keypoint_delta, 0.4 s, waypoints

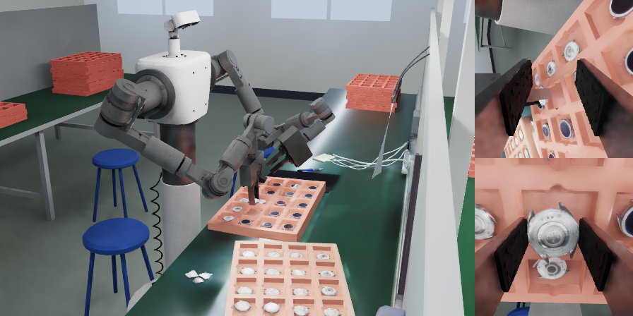R 64 815 1764, 6 100 0, -34 2 -94, 41. L 139 739 1915, -76 58 -29, 45 80 39, 34. Camera 888, 0 34 94, 100 0 0

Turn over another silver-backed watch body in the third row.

R498491548532474550586492557 L498502501502503501498496497
